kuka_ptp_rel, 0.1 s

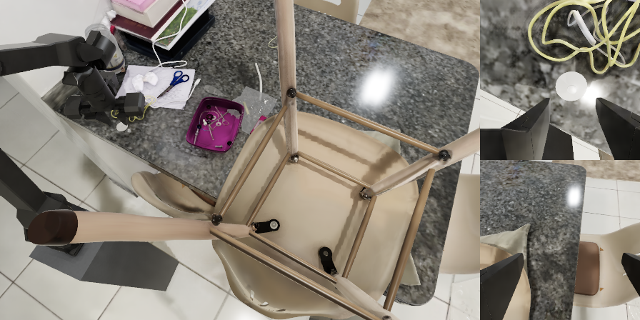R joints 1 69 74 -46 0 0, 348 -391 277, 76 2 -65, 2 -100 0, 86. L joints 11 102 67 -55 0 -13, 304 461 32, 0 0 -100, 42 -91 0, 39. Camera 21 -10 648, 43 17 -89, 36 -93 0

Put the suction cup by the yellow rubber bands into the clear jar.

L: PTP_REL {A1 0.03, A2 0.35, A3 0.09, A4 0.24, A5 0.00, A6 0.01}
L: GRIP(39.0)
